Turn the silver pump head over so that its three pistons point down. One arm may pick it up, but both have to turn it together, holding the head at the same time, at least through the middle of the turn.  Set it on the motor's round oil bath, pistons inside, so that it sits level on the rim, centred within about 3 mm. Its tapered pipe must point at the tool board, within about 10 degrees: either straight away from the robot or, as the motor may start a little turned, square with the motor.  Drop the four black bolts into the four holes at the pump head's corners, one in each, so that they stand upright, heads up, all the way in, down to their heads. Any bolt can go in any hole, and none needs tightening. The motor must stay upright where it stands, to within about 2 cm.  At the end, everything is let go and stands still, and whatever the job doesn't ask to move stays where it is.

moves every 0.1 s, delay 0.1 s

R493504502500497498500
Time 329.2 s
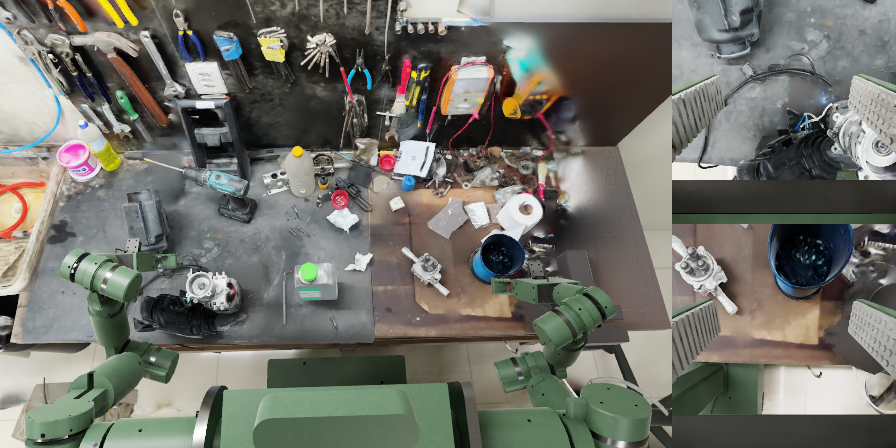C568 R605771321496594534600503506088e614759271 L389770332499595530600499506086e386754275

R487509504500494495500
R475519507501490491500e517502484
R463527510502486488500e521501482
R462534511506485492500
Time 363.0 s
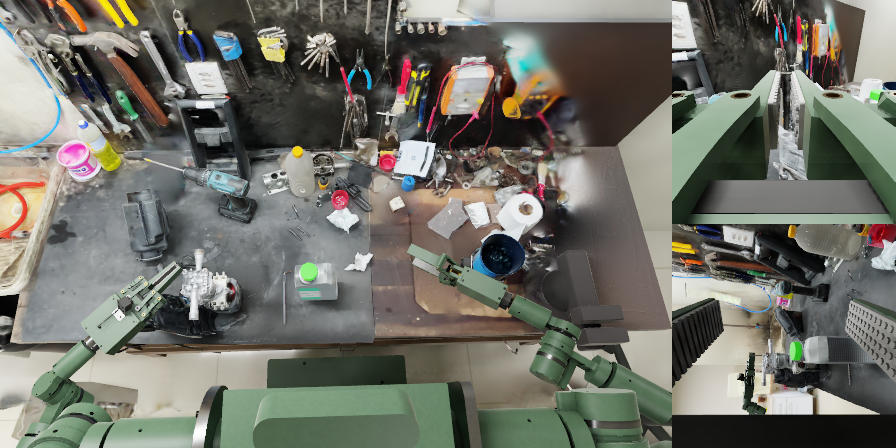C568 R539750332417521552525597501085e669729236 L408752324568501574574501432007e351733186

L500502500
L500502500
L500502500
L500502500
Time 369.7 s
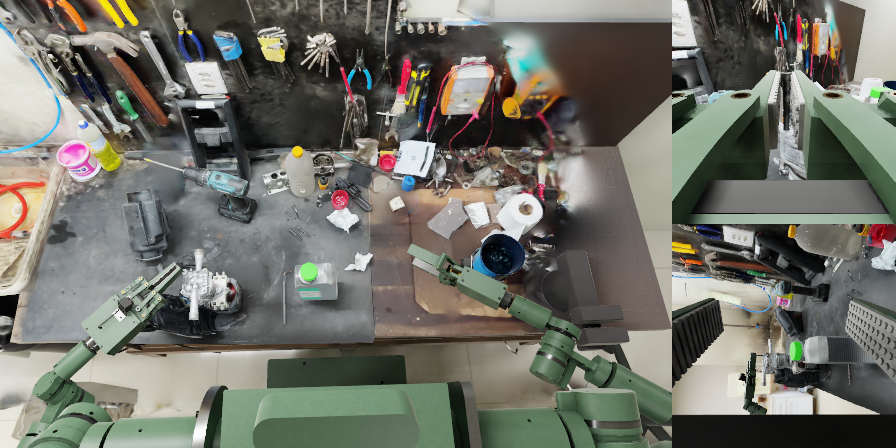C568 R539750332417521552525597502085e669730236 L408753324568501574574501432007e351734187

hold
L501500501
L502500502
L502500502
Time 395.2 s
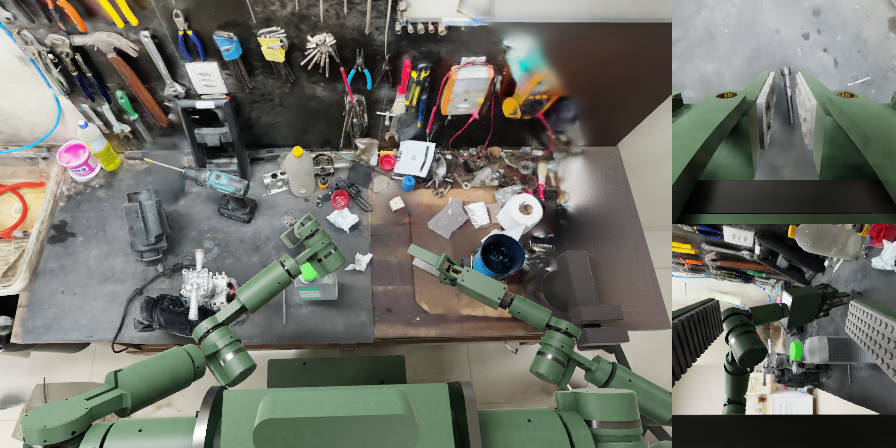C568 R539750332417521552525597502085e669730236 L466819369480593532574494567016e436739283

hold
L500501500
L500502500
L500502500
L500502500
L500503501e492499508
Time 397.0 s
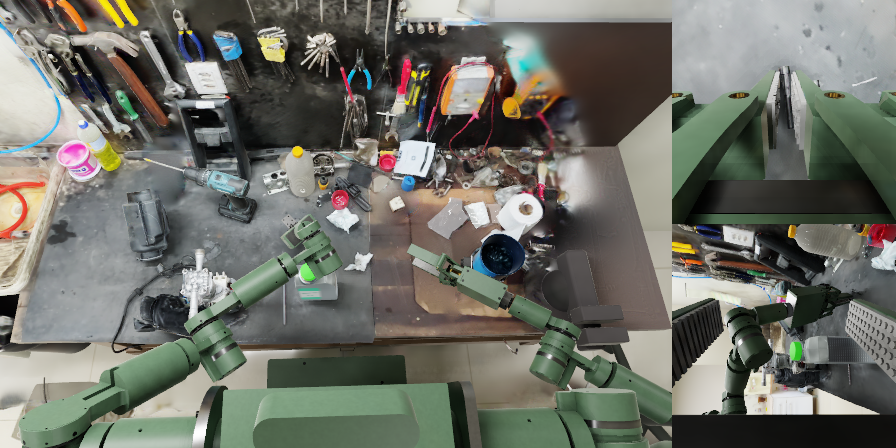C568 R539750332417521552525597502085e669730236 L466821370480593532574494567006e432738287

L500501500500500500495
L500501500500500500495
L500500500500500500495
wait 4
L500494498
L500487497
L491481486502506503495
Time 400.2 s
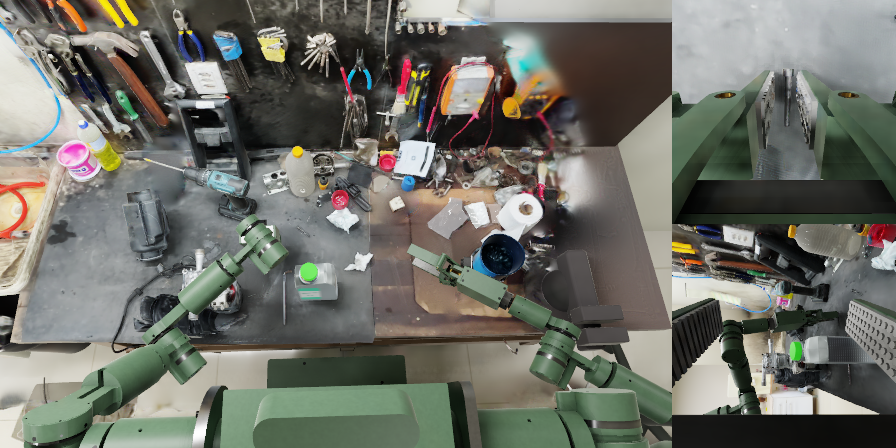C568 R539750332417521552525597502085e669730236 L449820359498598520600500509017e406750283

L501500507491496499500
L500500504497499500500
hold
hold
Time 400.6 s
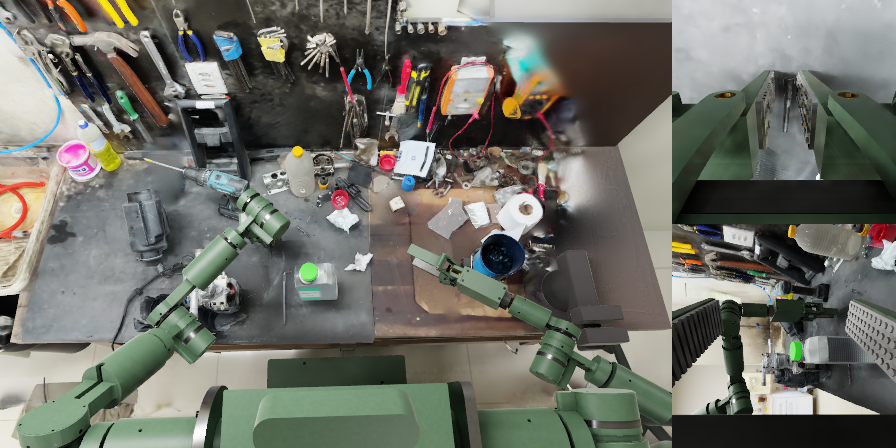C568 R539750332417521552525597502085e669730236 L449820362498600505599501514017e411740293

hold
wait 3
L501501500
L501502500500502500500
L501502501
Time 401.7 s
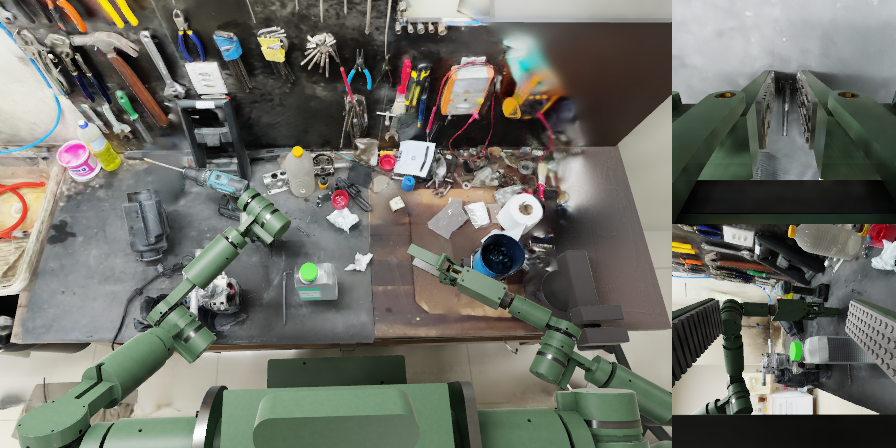C568 R539750332417521552525597502085e669730236 L449821362499600505599501510017e412739293

L500502500500502500500
L500502500
L500502500
L500502500
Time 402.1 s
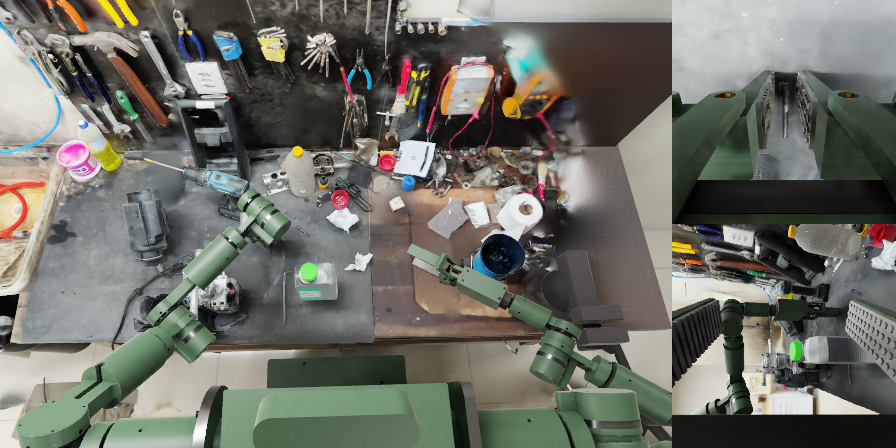C568 R539750332417521552525597502085e669730236 L449822362499600506600501507017e411740293

L500501500500501500482
L500501500500501500482
L500501500500500500490
L500500499500500500492
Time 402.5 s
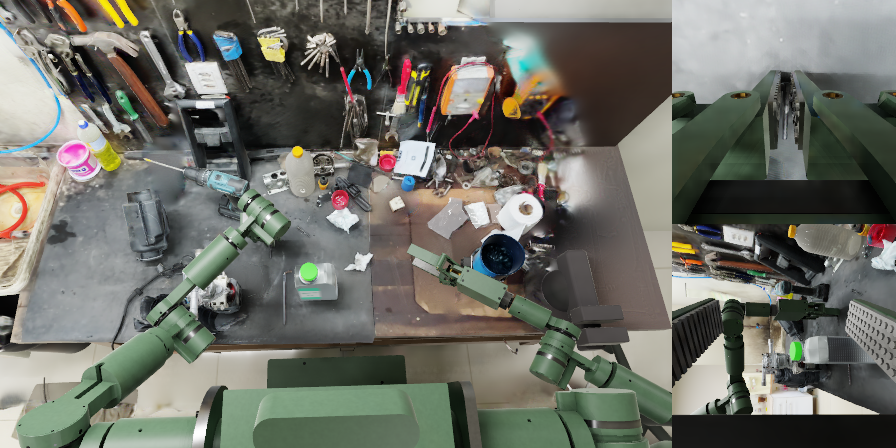C568 R539750332417521552525597502085e669730236 L449823362499600506600501506007e411740293

L500500499500500500492
L500501500500500500492
hold
hold
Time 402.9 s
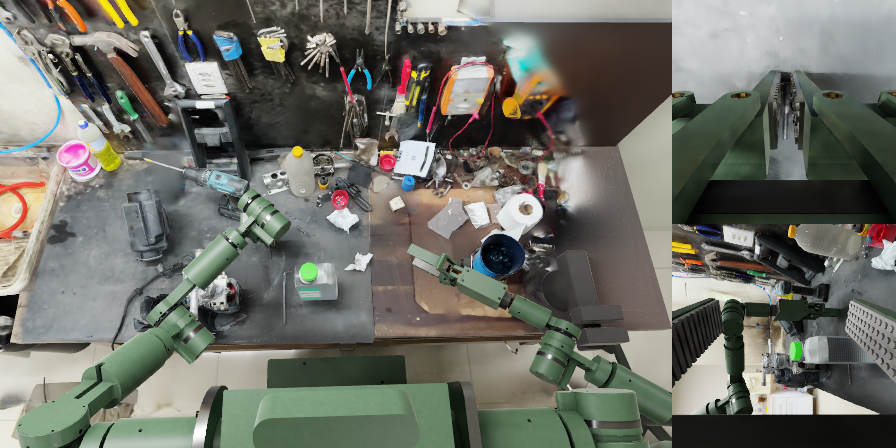C568 R539750332417521552525597502085e669730236 L449823362499600506600501506007e411740293

hold
L500499500
L500498499
hold
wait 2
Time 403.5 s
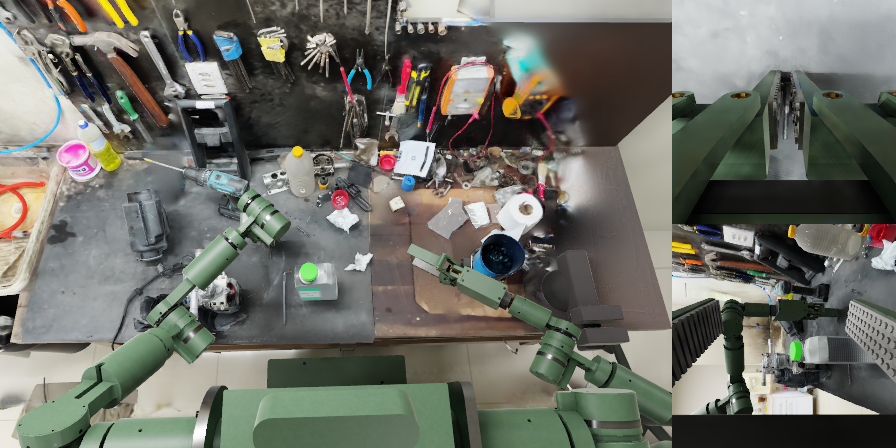C568 R539750332417521552525597502085e669730236 L449822362499600506600501506007e411740293

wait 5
L500493501
L500486501
L497470504502502498492
L494457506504503495492
L486454510511507489492
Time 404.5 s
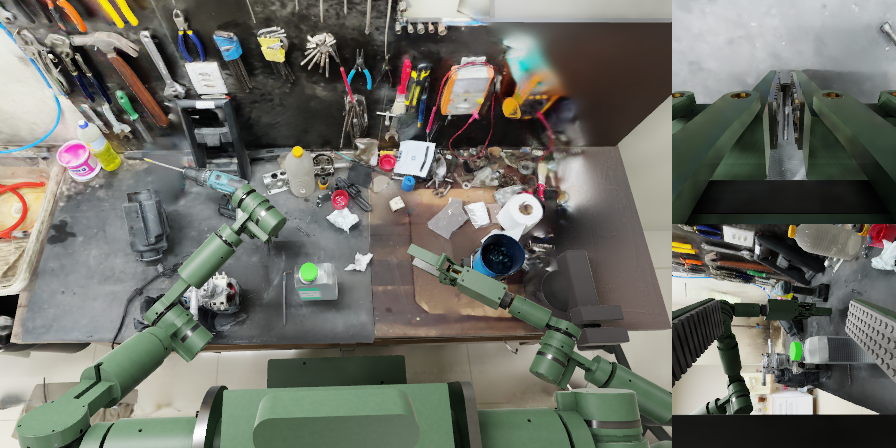C568 R539750332417521552525597502085e669730236 L449815362500600507600500505007e410739293

L478455513517511485492
L474459505518511485492
L475461499519511485492
L476464491520511485492
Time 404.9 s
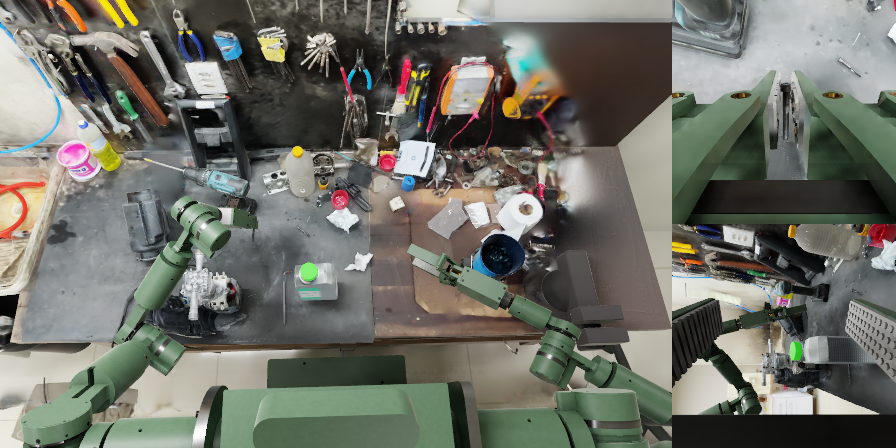C568 R539750332417521552525597502085e669730236 L441795366521594527598481489007e392749284

L476465485520511485492
L477466479519510485492
L478467476519509486492e472515434
L478469473520509487492e479511429
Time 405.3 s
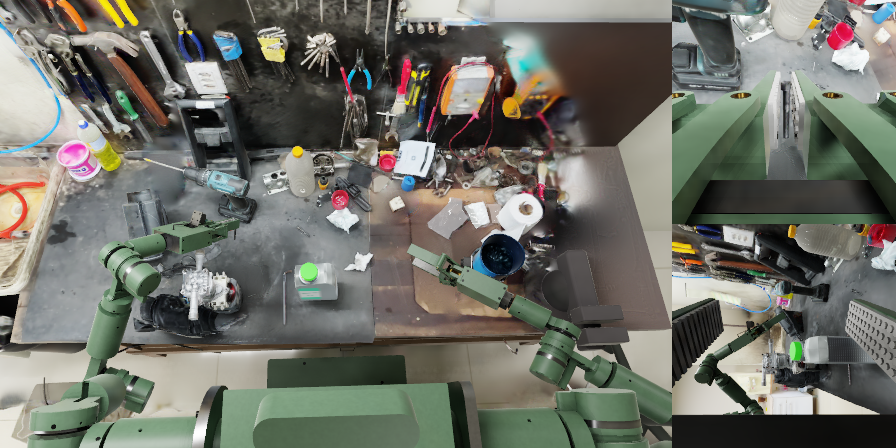C568 R539750332417521552525597502085e669730236 L431776360550571550586467462007e372758257

L479469471521509487492
L480469468522508488492
L481470466522506489492
L485472463524503492492
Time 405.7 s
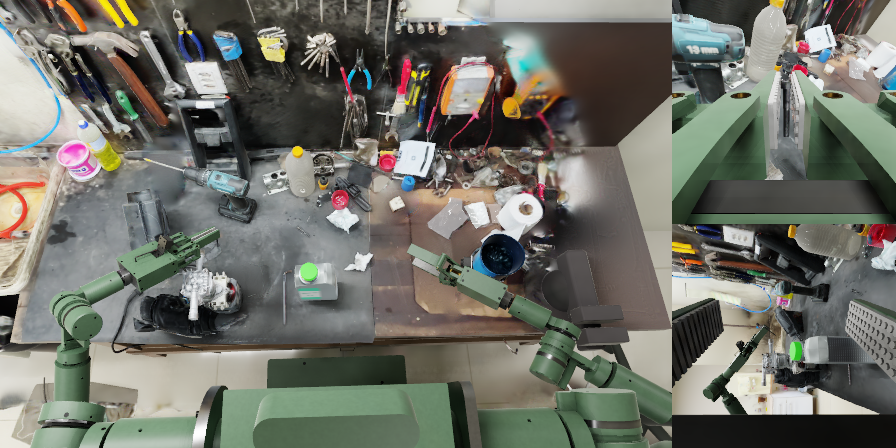C568 R539750332417521552525597502085e669730236 L425763349566544561575469441007e367761230

L490473461525501494492
L494476459525497497492
L496478459525494499492e565492441
L498495473516496499492e549495468
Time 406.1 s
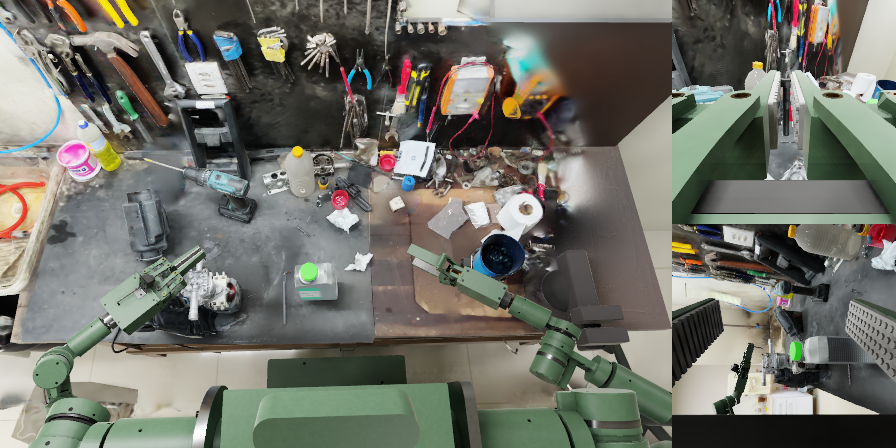C568 R539750332417521552525597502085e669730236 L421749330569510572572493431007e381758200

L498509489508499498492
L500509496503500499492
L500506500
L500503500
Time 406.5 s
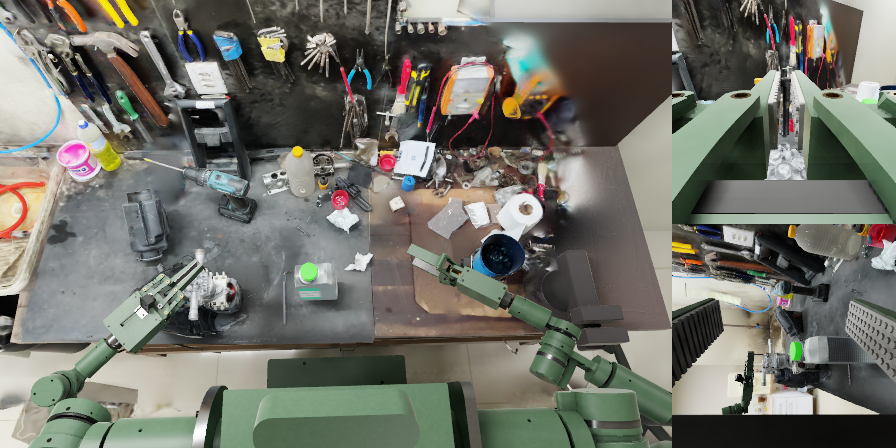C568 R539750332417521552525597502085e669730236 L421750325568501574574500432007e393757193

hold
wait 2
L500501501
L501502501
L501502501
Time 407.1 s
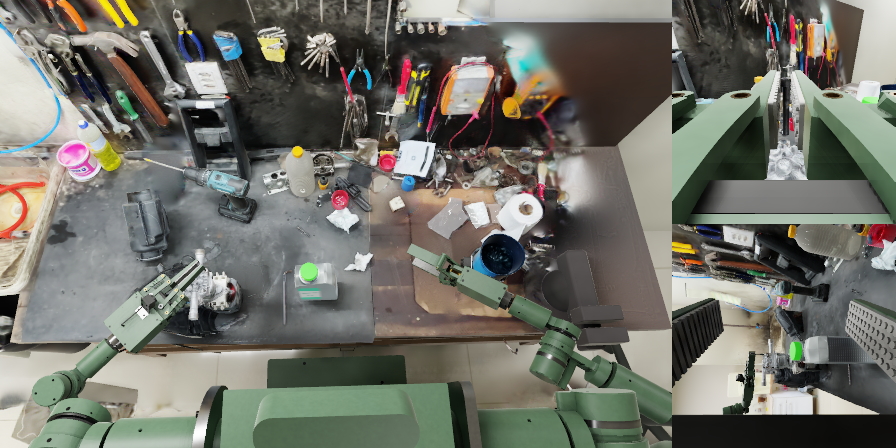C568 R539750332417521552525597502085e669730236 L421751325568501574574500432007e394757193

hold
L500501500
L500502500
L500503500
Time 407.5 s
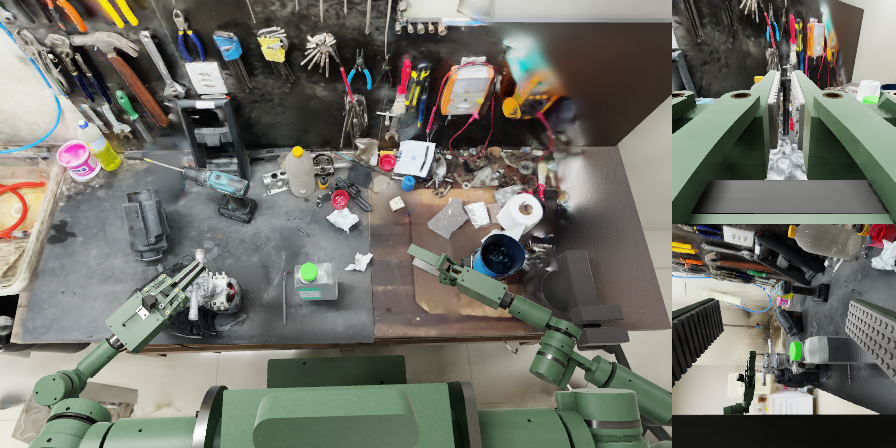C568 R539750332417521552525597502085e669730236 L421752325567501574574500433007e394757194

L500503500
L500502500
L500502500
L500502500
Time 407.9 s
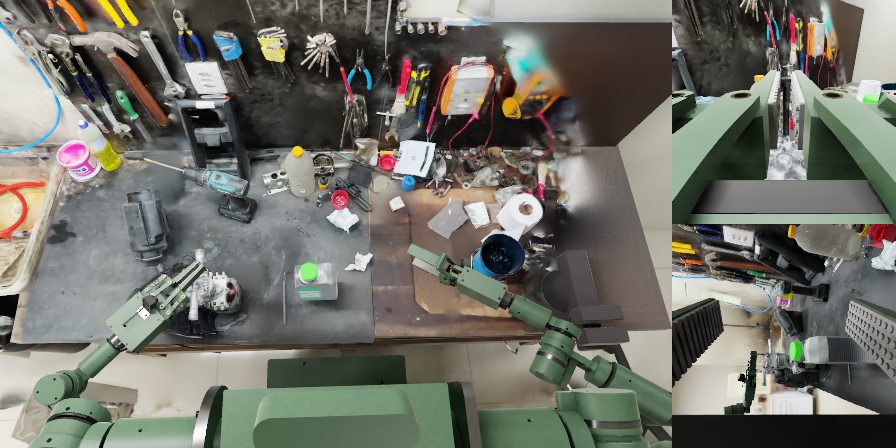C568 R539750332417521552525597502085e669730236 L421753325567501574574500433007e394757194

L500503500e505502503
L500503500e505502503
L500502501
hold
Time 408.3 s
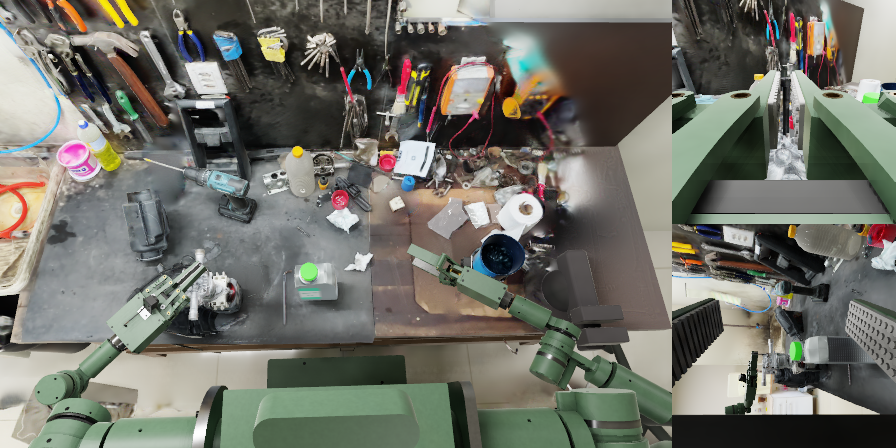C568 R539750332417521552525597502085e669730236 L421754325567501574574500433007e395758194

L500501500501500500514
L500501500501500500510
L500500500500500499509
hold
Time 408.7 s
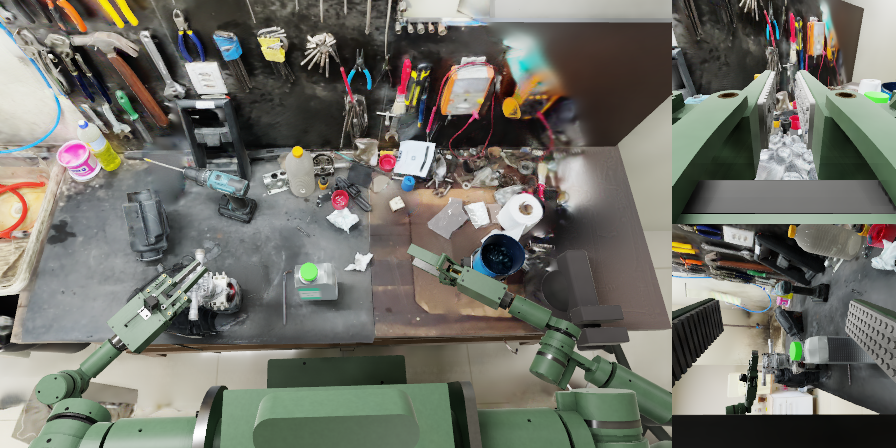C568 R539750332417521552525597502085e669730236 L421754325567500574574501433015e396758194

hold
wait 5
L498496498
L495492496
L500499515488501500500
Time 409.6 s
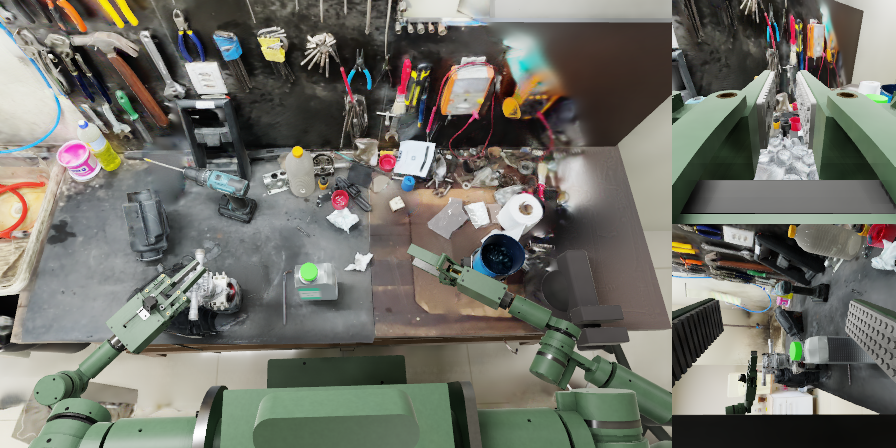C568 R539750332417521552525597502085e669730236 L420753324567500574574500433016e394758196

L506507535477501499500
L512509544475501500500
L515512547473501501500e466514573
L521515543474498502500e484512577
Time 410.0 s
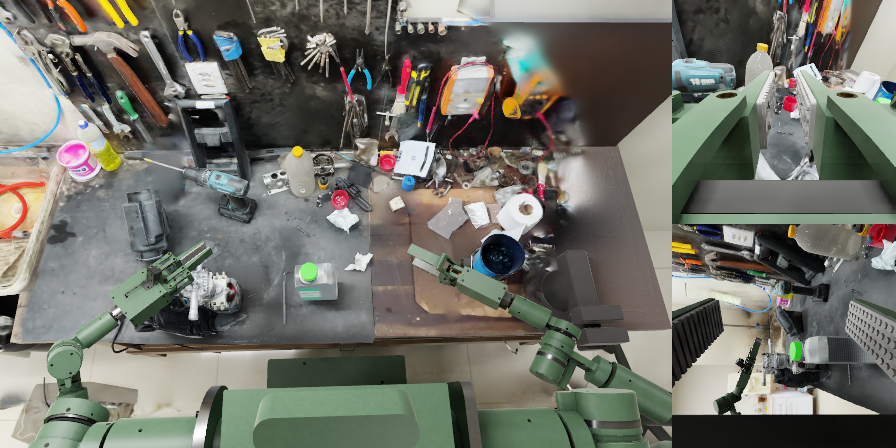C568 R539750332417521552525597502085e669730236 L423757339568523569573475436016e381761210

L526516540475495503500
L535520532475492506500
L540521528477489508500
L546523522479487508500
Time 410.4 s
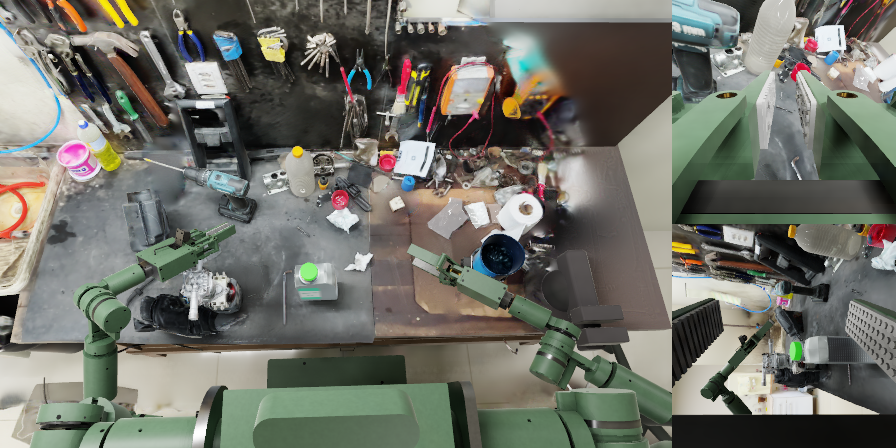C568 R539750332417521552525597502085e669730236 L433766353562550561579458455016e379765238

L547526518480485510500
L546530516483483511500
L544532517485481512500
L539537515488479513500
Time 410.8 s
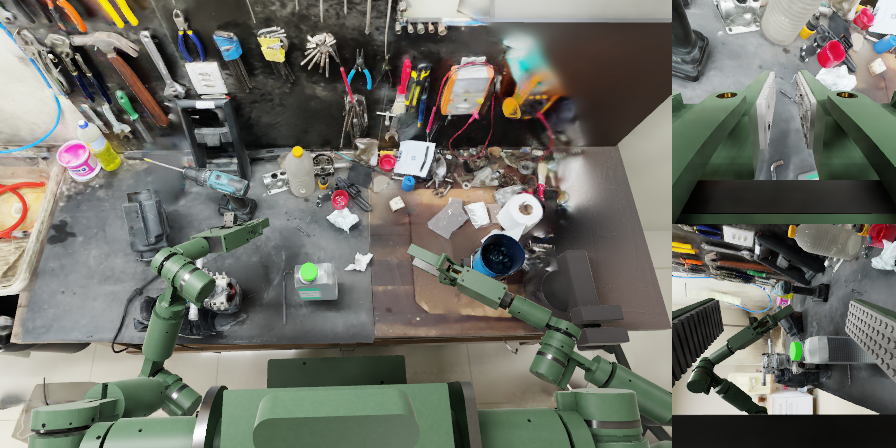C568 R539750332417521552525597502085e669730236 L451779362539575553591460490016e400763261

L536538514491479514500
L532542512492478515500
L530542512494477515500
L526541511496481513500
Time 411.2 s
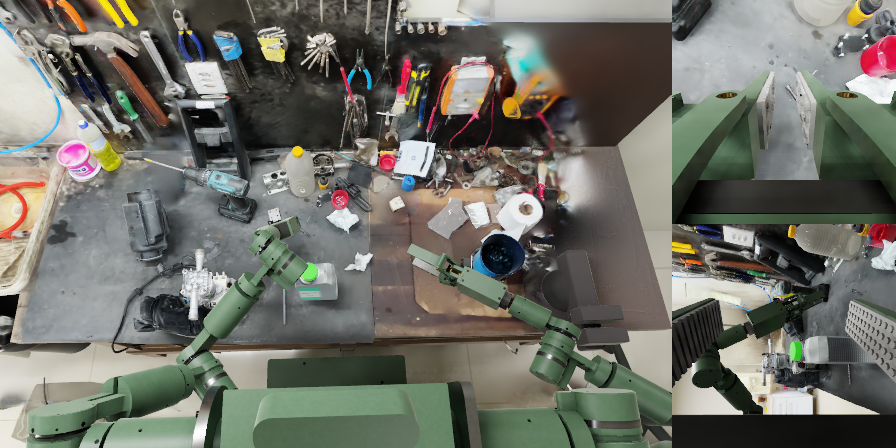C568 R539750332417521552525597502085e669730236 L465797368505589546594481527016e425754271

L522540509496485511500
L511531505498492506500e515468526
L503520502e498488515
L498515501
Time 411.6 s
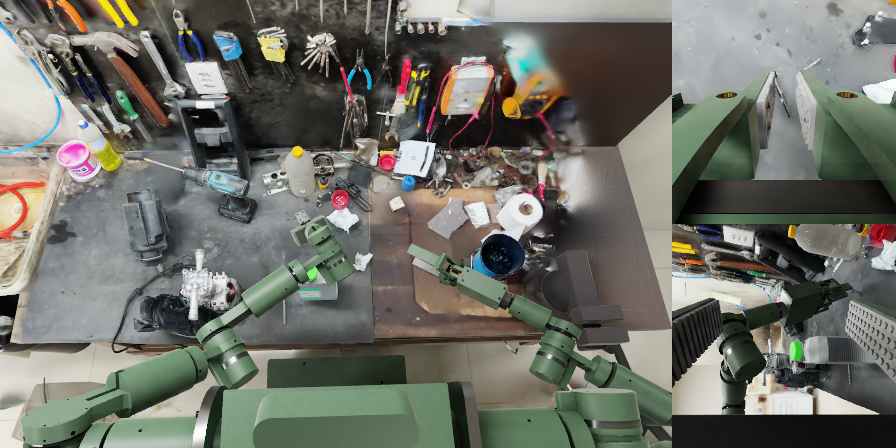C568 R539750332417521552525597502085e669730236 L474815372482590540588496548016e438738282

L499509500
L500504500e499496505
Le499496505
hold
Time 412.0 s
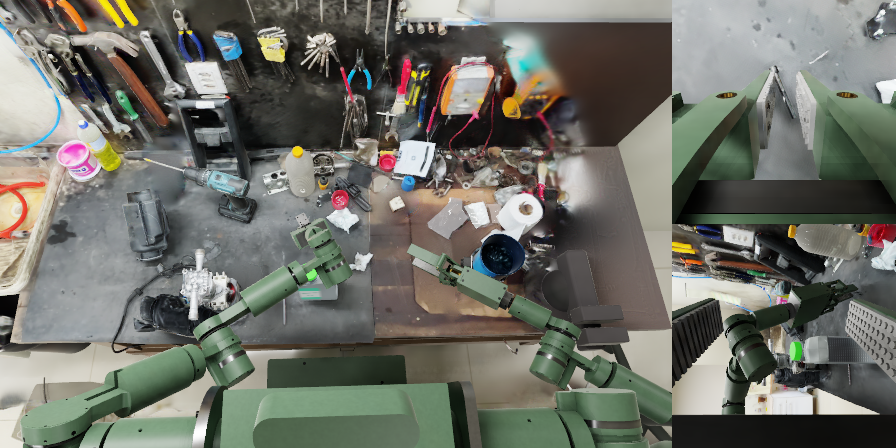C568 R539750332417521552525597502085e669730236 L474819372482590540588497548016e437738283

hold
hold
L499501500
L499502500
L500502500e498496506
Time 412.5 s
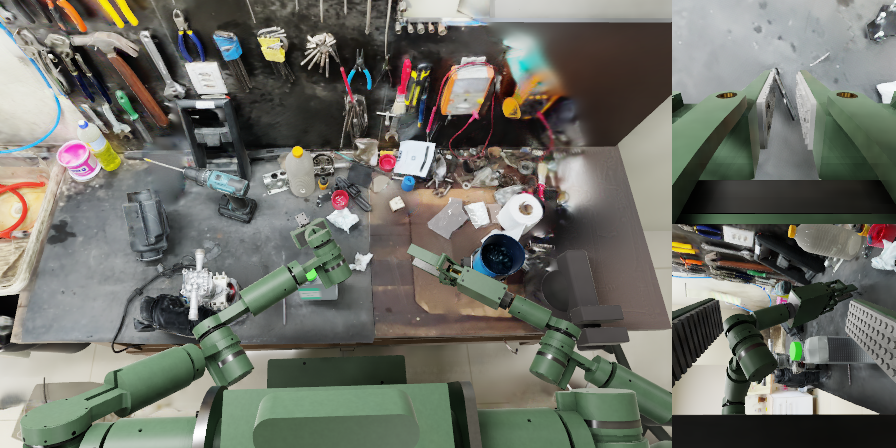C568 R539750332417521552525597502085e669730236 L473819372481590540588497548016e436738284

L500502500e497496507
L498502501
hold
L500502500e500496504
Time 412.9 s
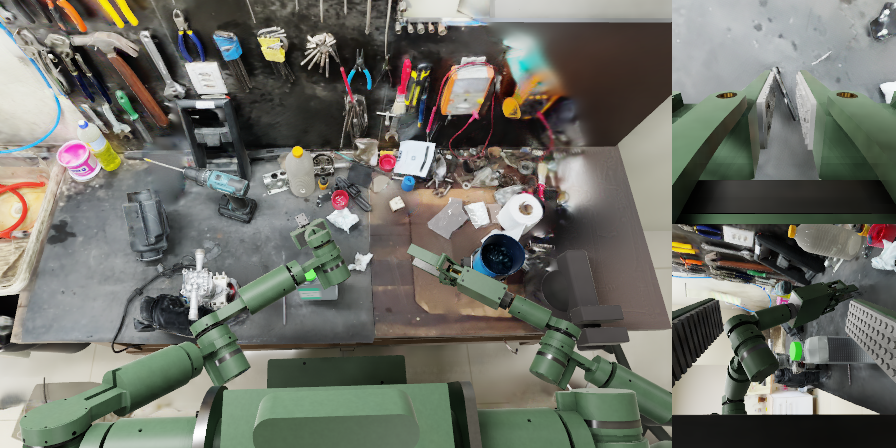C568 R539750332417521552525597502085e669730236 L473820372481590540588497548016e435738285

L500502500e500496504
L499502500
L500502500
L499503500
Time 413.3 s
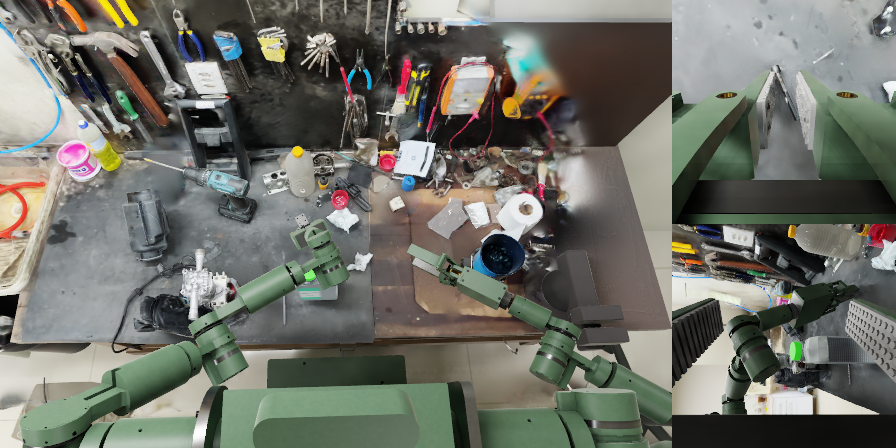C568 R539750332417521552525597502085e669730236 L473820372481590540588497548016e434738286

hold
Le501496503
L500501500e501496503
L500501500500499501483
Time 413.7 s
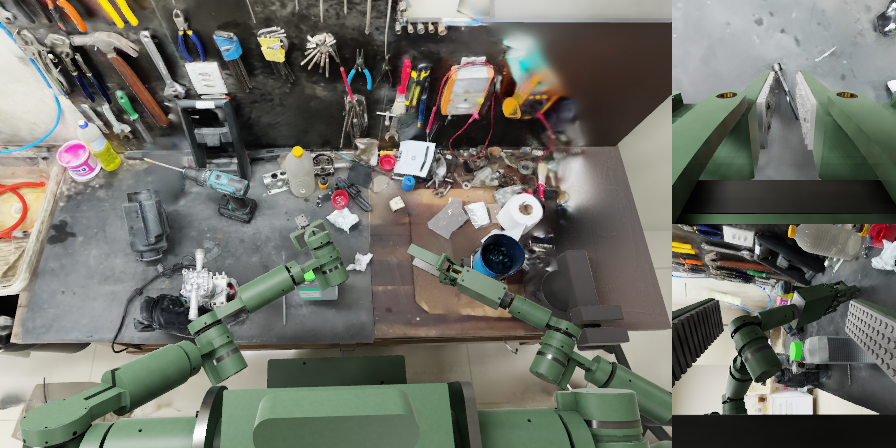C568 R539750332417521552525597502085e669730236 L473821372481590540588497548016e434738286

L500501500500499501483
L500500500500500500490
L500500500500500500495
L500501500500500500495
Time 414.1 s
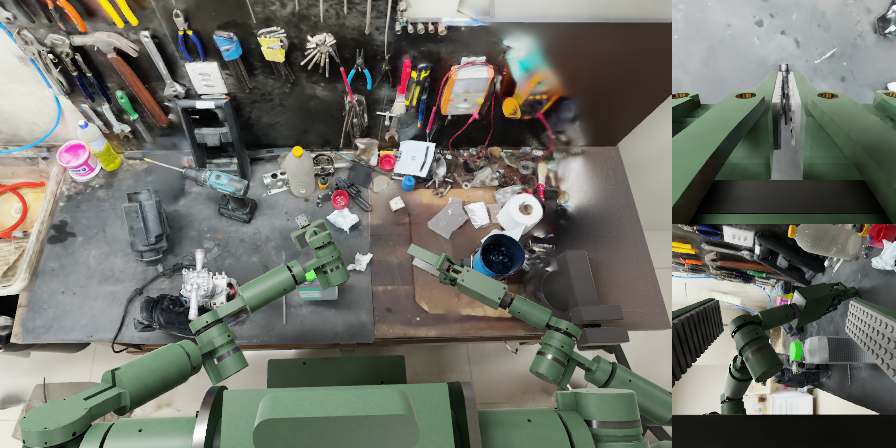C568 R539750332417521552525597502085e669730236 L473821372480590540587497549004e435737286

L500500500500500500495
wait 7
L500493499
L500487497
L491485493495506507495
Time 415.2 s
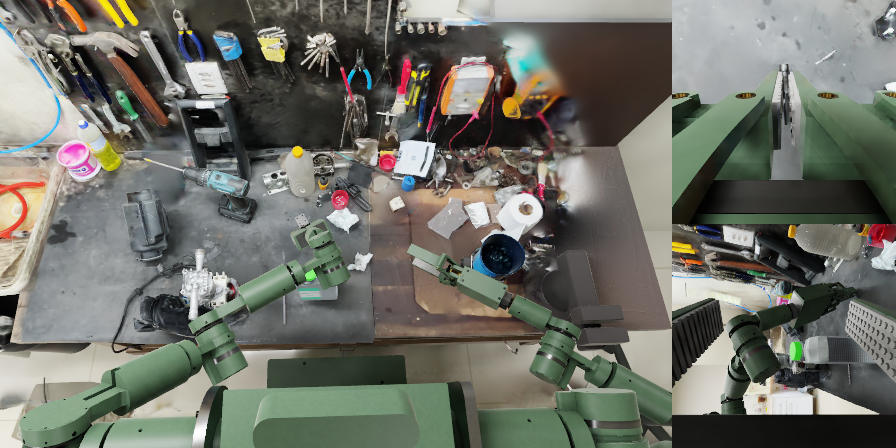C568 R539750332417521552525597502085e669730236 L473819372480590540587498549004e434737286

L480485490490511514495
L472490489491517510495
L465497487492522503495
L462505484495522493495
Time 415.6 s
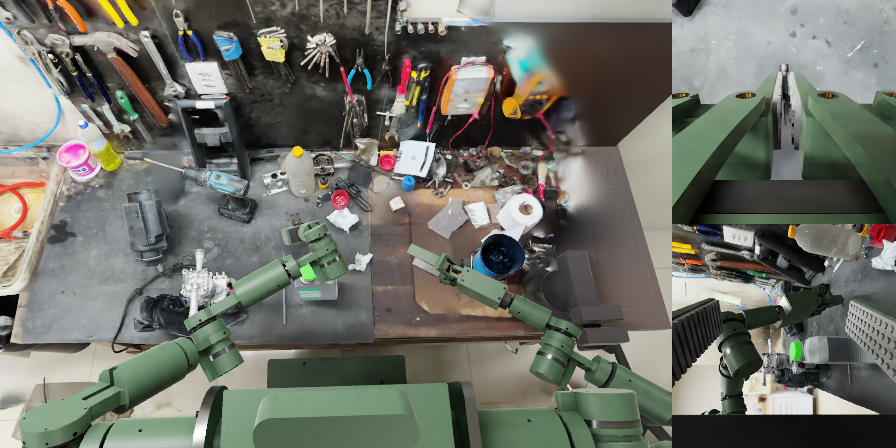C568 R539750332417521552525597502085e669730236 L466814368475591533593514533004e432737288

L465506485498521485495
L475513489499512490495
L488517496500504496495e483514484
L497512499e498507490
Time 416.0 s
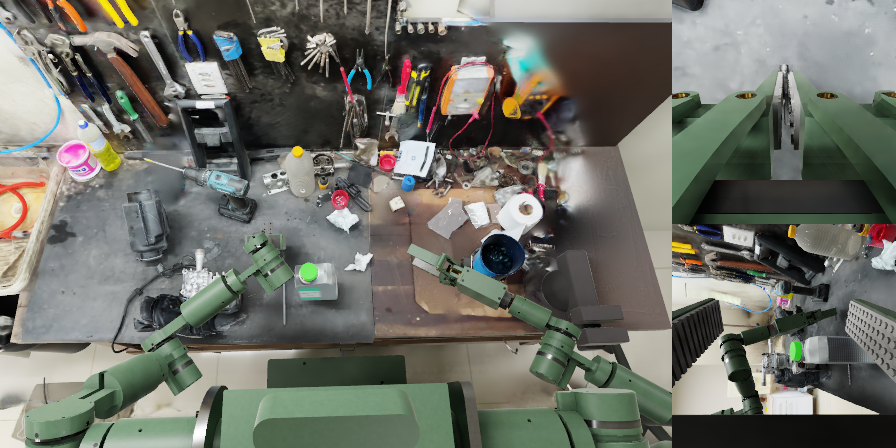C568 R539750332417521552525597502085e669730236 L453817362496594534600502505004e405753279

L499507498
L500503500500500500515
L500501500500500500515
L500500500500500500513
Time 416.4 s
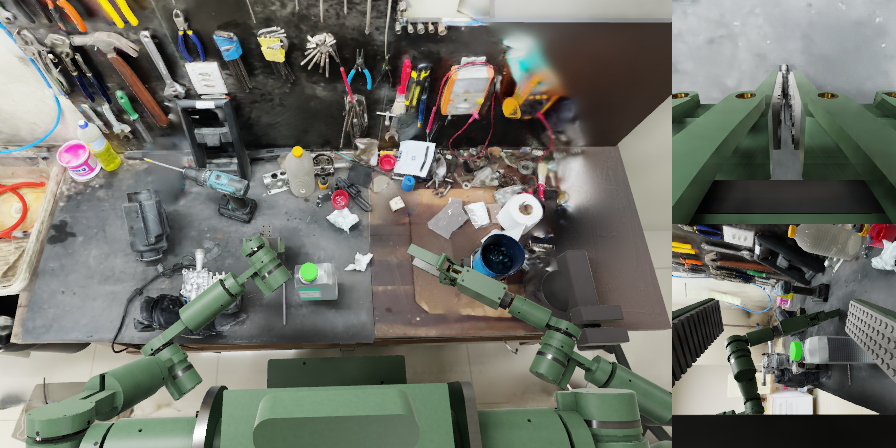C568 R539750332417521552525597502085e669730236 L452821361498594534600501504009e405755277

hold
hold
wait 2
L499495502497497500500
L499490503493494499500
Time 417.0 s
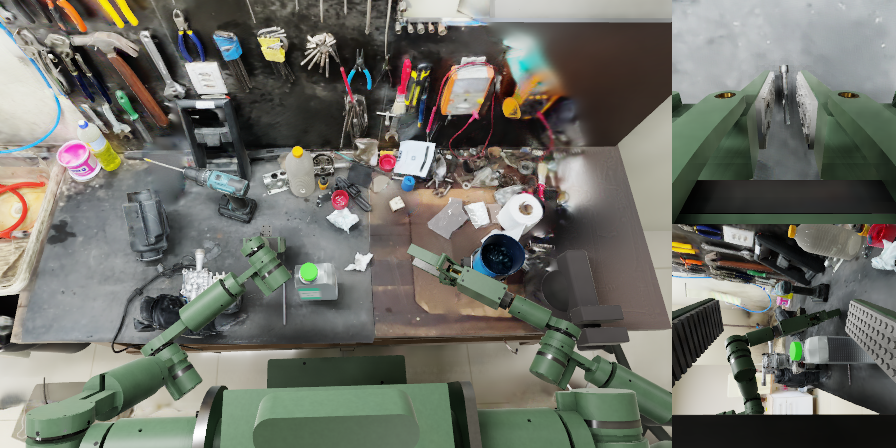C568 R539750332417521552525597502085e669730236 L452821361498594534600501504017e405755277

L499493506489491498500
L498499508486489498500
L499500508486488498500
L499499508487488498500
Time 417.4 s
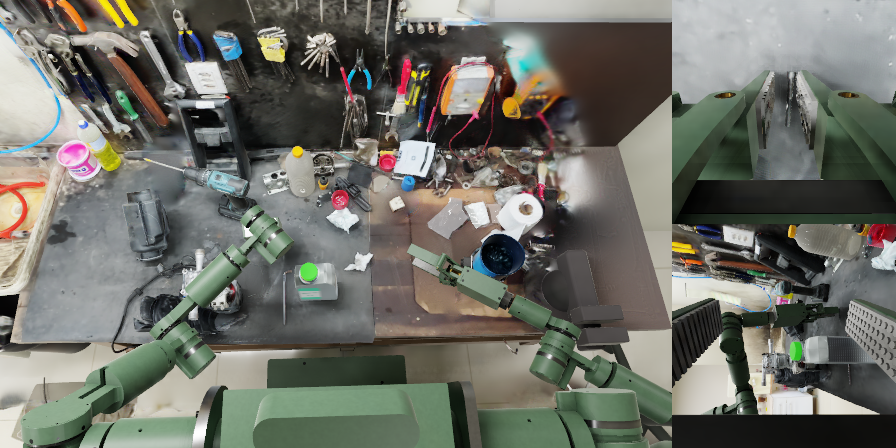C568 R539750332417521552525597502085e669730236 L450819363497598518599500516017e411747286

L500500506492493499500
L501501503497498500500
L500501501
hold
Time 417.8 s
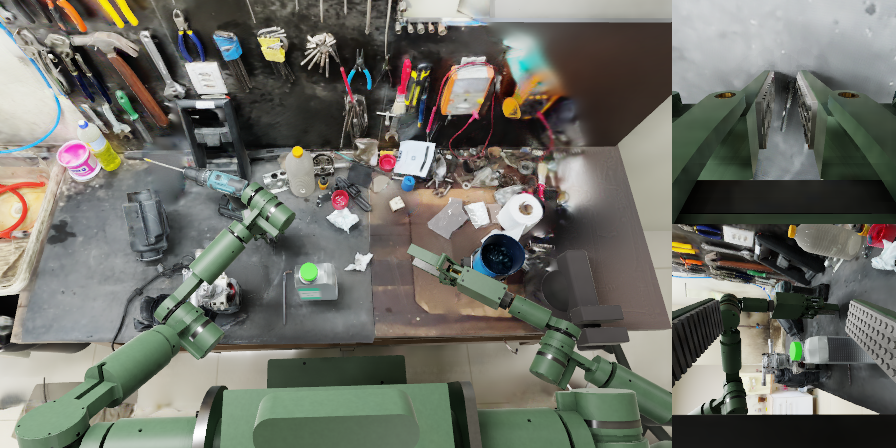C568 R539750332417521552525597502085e669730236 L450820365498600505596501527017e416736294

hold
hold
L501500500500504500500
L502501500500508500500
L502501500500508500500
